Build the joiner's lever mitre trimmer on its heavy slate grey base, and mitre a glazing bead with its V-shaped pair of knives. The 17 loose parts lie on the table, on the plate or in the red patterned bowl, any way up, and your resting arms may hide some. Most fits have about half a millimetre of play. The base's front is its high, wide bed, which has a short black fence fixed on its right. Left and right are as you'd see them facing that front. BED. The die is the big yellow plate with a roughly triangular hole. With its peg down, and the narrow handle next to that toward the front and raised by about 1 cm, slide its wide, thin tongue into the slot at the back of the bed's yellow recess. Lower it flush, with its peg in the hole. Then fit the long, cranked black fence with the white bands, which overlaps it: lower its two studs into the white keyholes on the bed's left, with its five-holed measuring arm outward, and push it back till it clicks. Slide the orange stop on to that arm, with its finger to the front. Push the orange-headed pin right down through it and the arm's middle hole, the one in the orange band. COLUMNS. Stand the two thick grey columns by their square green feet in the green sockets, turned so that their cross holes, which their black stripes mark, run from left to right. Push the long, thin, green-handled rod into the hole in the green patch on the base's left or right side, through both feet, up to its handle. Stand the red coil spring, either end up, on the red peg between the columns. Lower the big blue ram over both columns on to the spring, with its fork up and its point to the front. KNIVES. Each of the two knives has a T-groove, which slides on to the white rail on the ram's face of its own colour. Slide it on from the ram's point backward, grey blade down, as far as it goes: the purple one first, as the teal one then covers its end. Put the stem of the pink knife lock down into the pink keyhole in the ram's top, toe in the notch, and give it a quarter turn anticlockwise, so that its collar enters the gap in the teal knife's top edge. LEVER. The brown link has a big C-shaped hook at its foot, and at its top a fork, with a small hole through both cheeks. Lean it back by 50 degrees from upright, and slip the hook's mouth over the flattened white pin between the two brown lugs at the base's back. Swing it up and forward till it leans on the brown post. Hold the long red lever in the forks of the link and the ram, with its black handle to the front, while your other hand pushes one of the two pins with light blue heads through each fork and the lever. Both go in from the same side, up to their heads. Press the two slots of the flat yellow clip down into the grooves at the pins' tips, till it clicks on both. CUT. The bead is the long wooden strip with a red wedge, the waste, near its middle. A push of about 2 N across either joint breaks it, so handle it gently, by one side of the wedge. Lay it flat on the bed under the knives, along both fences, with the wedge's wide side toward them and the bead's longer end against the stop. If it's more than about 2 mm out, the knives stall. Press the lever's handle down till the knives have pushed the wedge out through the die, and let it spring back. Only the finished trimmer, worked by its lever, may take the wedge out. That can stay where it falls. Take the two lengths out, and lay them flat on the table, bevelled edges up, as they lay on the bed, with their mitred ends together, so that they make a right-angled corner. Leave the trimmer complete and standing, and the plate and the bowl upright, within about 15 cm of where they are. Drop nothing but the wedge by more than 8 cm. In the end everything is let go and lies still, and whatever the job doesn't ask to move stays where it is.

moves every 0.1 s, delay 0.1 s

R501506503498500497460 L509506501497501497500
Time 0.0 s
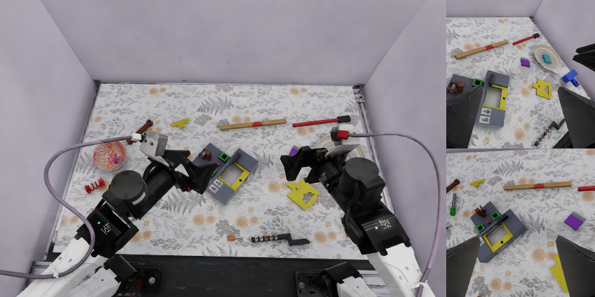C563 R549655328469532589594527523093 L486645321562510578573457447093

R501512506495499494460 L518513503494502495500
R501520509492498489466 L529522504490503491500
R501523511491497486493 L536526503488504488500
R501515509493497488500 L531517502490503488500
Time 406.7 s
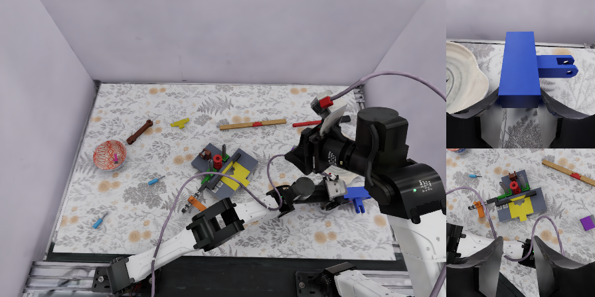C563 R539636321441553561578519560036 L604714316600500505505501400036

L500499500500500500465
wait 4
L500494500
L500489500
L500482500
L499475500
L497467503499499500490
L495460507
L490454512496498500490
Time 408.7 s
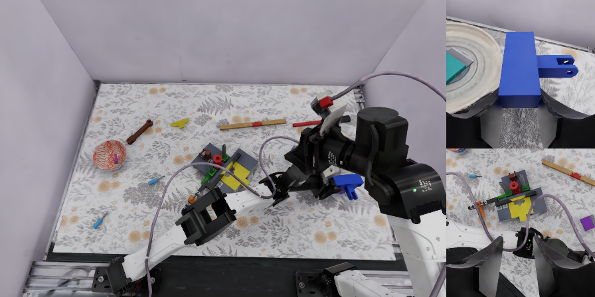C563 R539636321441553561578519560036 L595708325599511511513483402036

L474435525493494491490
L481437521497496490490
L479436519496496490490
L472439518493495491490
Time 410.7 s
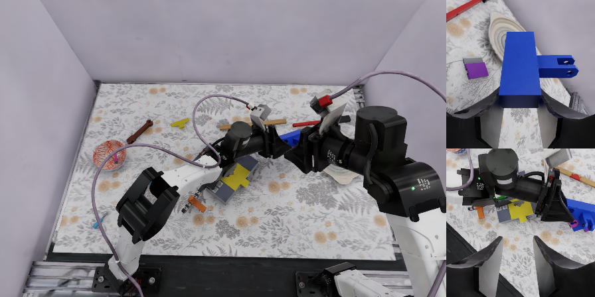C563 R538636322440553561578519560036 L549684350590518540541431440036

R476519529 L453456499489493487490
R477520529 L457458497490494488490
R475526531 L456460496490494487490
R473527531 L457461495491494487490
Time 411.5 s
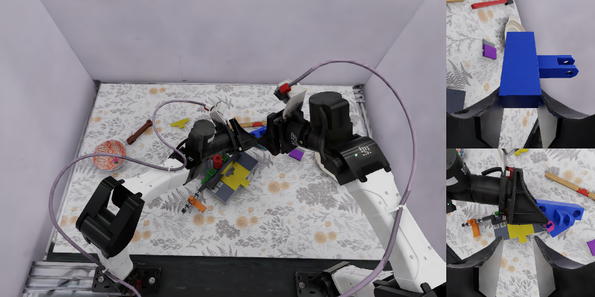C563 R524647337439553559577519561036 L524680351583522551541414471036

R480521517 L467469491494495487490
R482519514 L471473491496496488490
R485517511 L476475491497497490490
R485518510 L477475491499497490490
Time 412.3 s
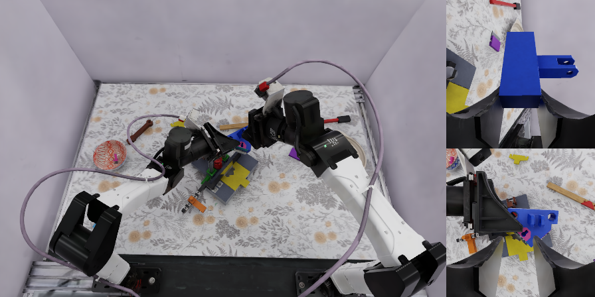C563 R516654345440552560577519561036 L509680348578525557536407493036

R491516504 L487475494504499492490
R492515502 L489474494505500492490
R494514501 L490475494505500493490
R497513501 L490475495506500493490
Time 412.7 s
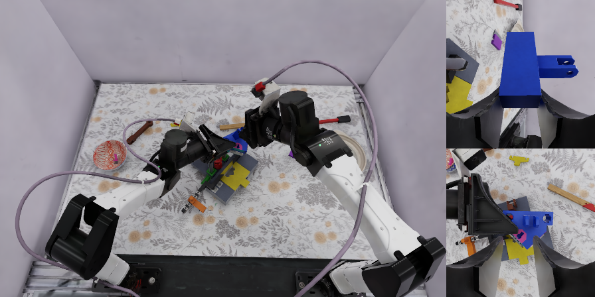C563 R514655346440552561577518561036 L506681347577526558534406498036

R497512500 L490477495506500493490
R498513500 L492476496507501493490
R498511499 L494474497507501493490
R499506500 L496472497508502494490
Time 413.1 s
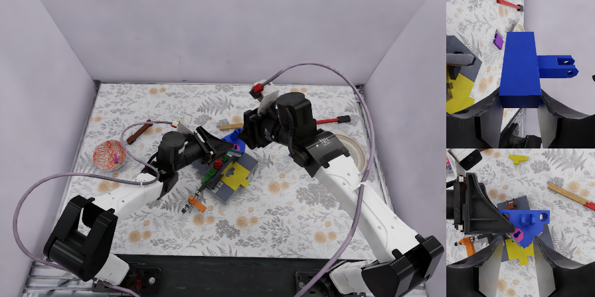C563 R514658346440553561577518560036 L504682347576527559533406500036

L496472497508502494490
L496473497508502494490
L496473497508502494490
L497475497507501495490
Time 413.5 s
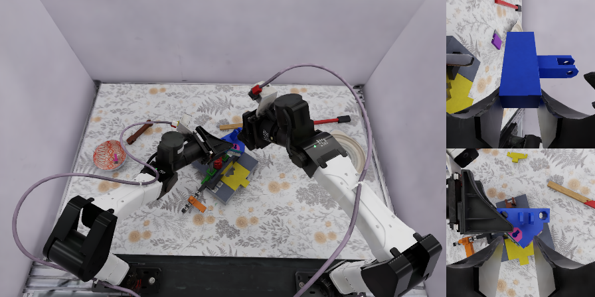C563 R513659346441553561578518560036 L504680347577525559531405499036

L499481498506501496490
L500491498503501498490
hold
L499507500
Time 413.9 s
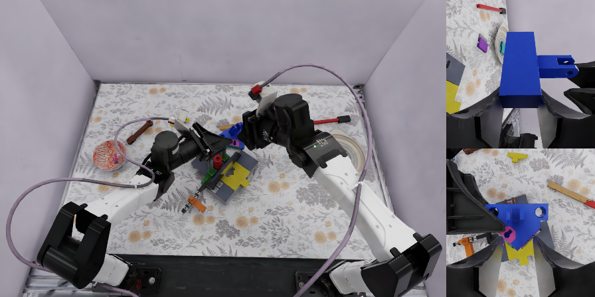C563 R513659346441553561578518560036 L504673346579516559526404492036

L499507501
L499505502
L500505502
L500505502
L500505501
L500505501
L500505501
L500505501
L500504501
L500504501
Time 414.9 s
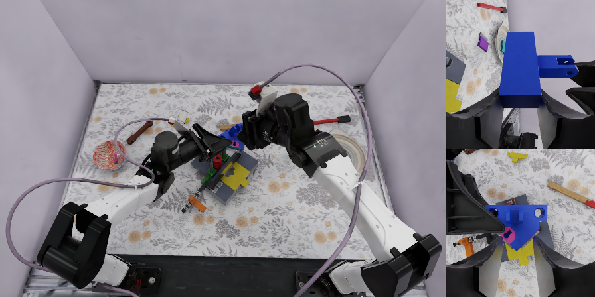C563 R513659346441553561578518560036 L503674346579517559526404492036

L500503502
L500502502
hold
L500498501
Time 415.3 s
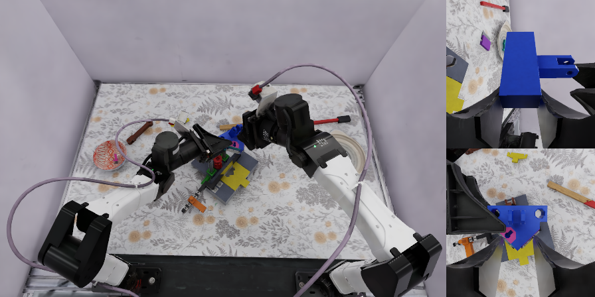C563 R513659346441553561578518560036 L503675346579518559527404494036

L500497501
L500497501
R497503502500500500511 L500497500
R494506505499501500511 L500497500
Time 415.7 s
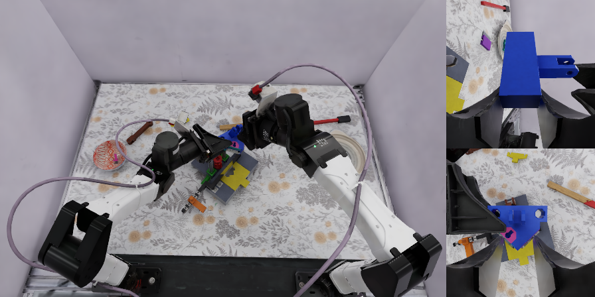C563 R513659346441553561578518560037 L503675346579519559527404494036

R491508508499501500509 L500497500
R488510510 L500497500
R487507512 L500497500
R487501512 L500497500
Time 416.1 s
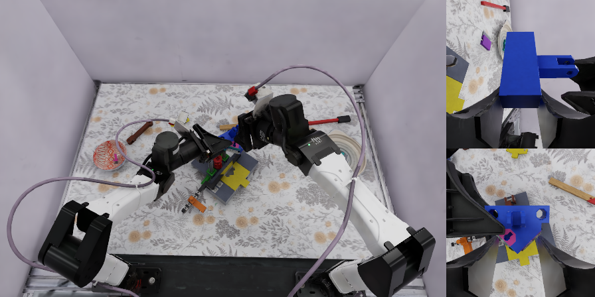C563 R512663347442556559578519559047 L503675346579519559527404494036

R489496511503501502500 L500497500
R489493511504501502500 L500497500
R490493511504501502500 L500497500
R491493511504501502500 L500497500
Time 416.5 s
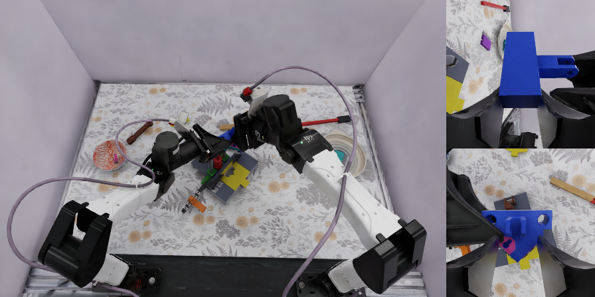C563 R510666349442557559579519559047 L503675346579519559527404494036

R491494511503501502500 L500497500
R491494510503501502500 L500497500
R492493509503501502500 L500498500
R492493508503500503500 L500498500
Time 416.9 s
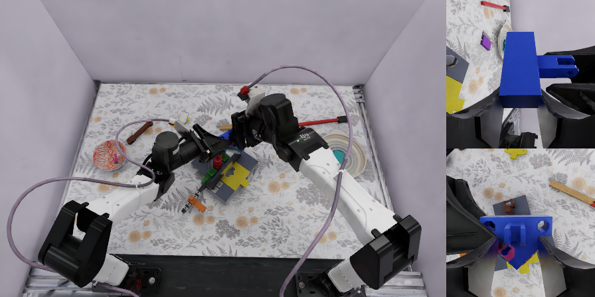C563 R509667351443557559579518559047 L503675346579519559527404494036

R494492507503500503500 L500498500
R494491506503500502500 L500498500
R495492505502500502500 L500498500
R495492505502501502500 L500498500
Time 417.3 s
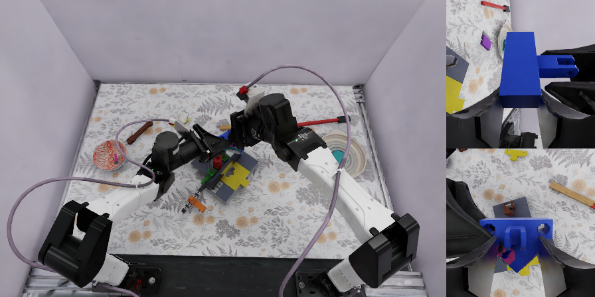C563 R508667351442556559579518559047 L503675346579519559527404494036

R495492504502500502500 L500498500
R496494504 L500498500
R497495503 L500498500
R498497501 L500498500
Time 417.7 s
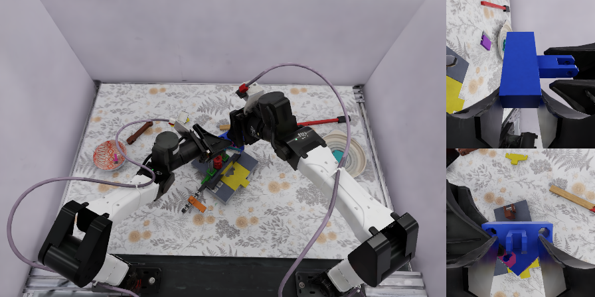C563 R507665352442555560579518559047 L503675346579519559527404494036

L500498500
L500498500
L500498500
L500498500
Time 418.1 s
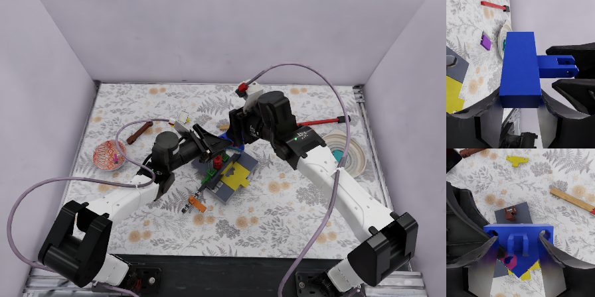C563 R507665353442554560578518559047 L503675346579518559527404494036

L500498500
L500498500
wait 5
R501500500500500500460
R501500500500500500460
R501500500500500500465
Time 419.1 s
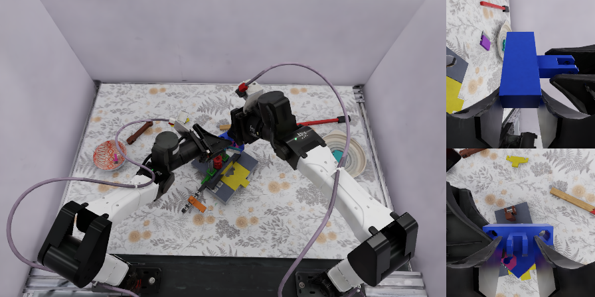C563 R507665353441554560578518559028 L503675346579518559527404494036

R501501500500500500481
R501501500500500500481
R501501500500500500480
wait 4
L501500501500500500516
L500500501500500500516
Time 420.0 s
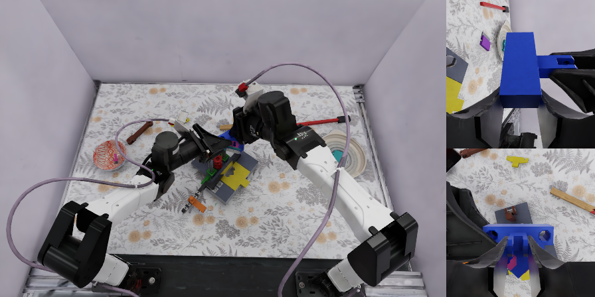C563 R507665353441554560578519559021 L503675346579518559527404494036

L500500501500500500515
L500505499
L500507498
L500506498
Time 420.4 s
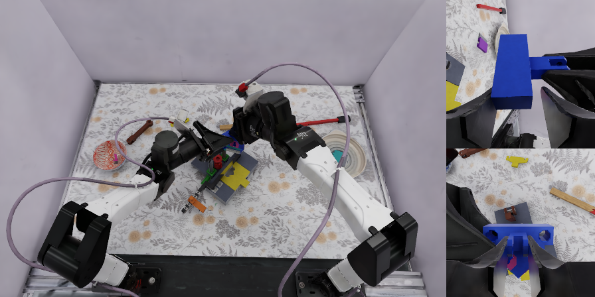C563 R507665353442554561578518559021 L504673346579517559526404492051

L500506498
L500506498
L500506498
L500506498
L500506498
L500506498
L500506498
L500505499
L500505499
L500504499
L500504499
L500504499
R500498500 L499504499
R500498500 L499503500
R500497501 L500503500
R499497501
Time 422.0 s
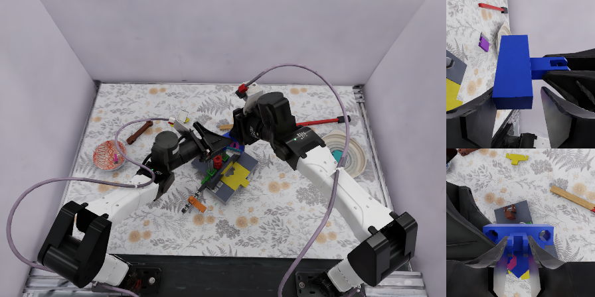C563 R507666352442555560578519559021 L503674346579517559527404493051

R499496501
R499497501
R500497501
R499497501
R499497501
R499497501
R500497501
R500497501
R499497501
R499497501
R499497501 L496500497
R500497501 L493498494
R499497501 L488496490
R499497501 L482493487
R499497501 L476488484503500500500
